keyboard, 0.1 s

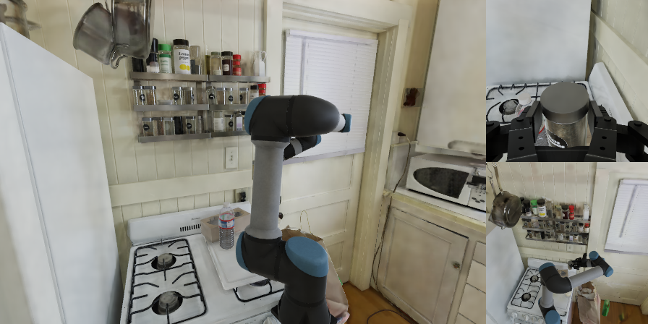R 79 243 1022, -89 37 -27, -29 0 96, 41. Camera 639, 0 23 97, 100 1 0

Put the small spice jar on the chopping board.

> f27 s5 q4 x40
